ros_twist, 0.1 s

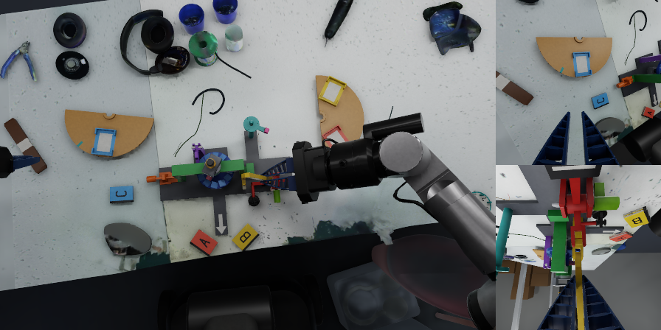R 330 -105 134, 3 83 -56, -100 1 -4, 7. L 414 364 177, 20 -36 -91, -28 -91 30, 15. Camera 241 -57 859, 17 -2 -99, -11 -99 0

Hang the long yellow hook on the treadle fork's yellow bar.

right_twist: {linear: {x: -0.005, y: -0.008, z: -0.019}, angular: {x: -0.01, y: -0.11, z: 0.01}}
right_gripper: {position: 0.000}
left_twist: {linear: {x: 0.000, y: 0.000, z: 0.000}, angular: {x: 0.00, y: 0.00, z: 0.00}}
left_gripper: {position: 0.015}
